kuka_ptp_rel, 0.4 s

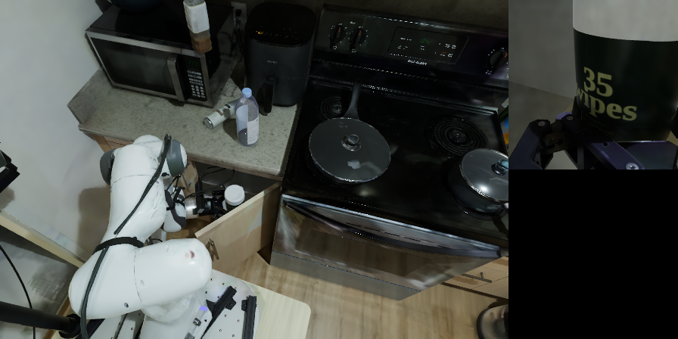R joints 33 86 1 -92 -85 98 0, 462 15 -257, 47 -87 -16, -88 -48 0, 78. Camera -63 -241 892, 52 17 -83, 32 -95 0

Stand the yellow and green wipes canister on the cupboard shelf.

PTP_REL {A1 0.42, A2 0.82, A3 -1.29, A4 0.11, A5 -2.37, A6 1.19, A7 0.39}
GRIP(38.0)
